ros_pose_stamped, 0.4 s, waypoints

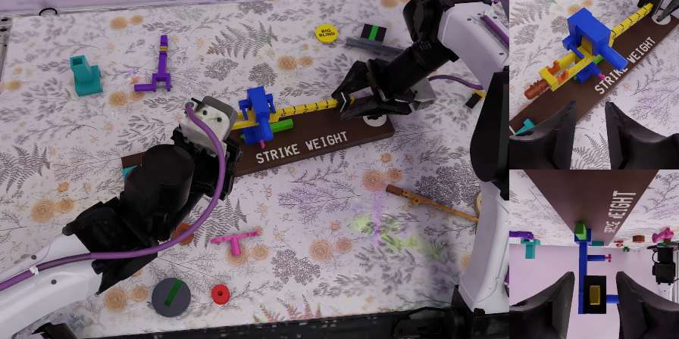R 398 -170 99, -9 59 -80, -98 -20 -3, 43. L 283 41 183, 79 -52 -32, -55 -84 0, 26. Camera -47 19 813, 42 -2 -91, -7 -100 -1
right_pose: {position: {x: 0.3979, y: -0.1701, z: 0.0989}, orientation: {x: -0.737, y: 0.598, z: 0.233, w: 0.212}}
right_gripper: {position: 0.0426}
left_pose: {position: {x: 0.2830, y: 0.0412, z: 0.1831}, orientation: {x: 0.779, y: -0.233, z: 0.558, w: 0.167}}
left_gripper: {position: 0.0264}

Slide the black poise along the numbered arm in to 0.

right_pose: {position: {x: 0.4001, y: -0.1794, z: 0.1024}, orientation: {x: -0.745, y: 0.609, z: 0.202, w: 0.184}}
right_gripper: {position: 0.0430}
left_gripper: {position: 0.0270}
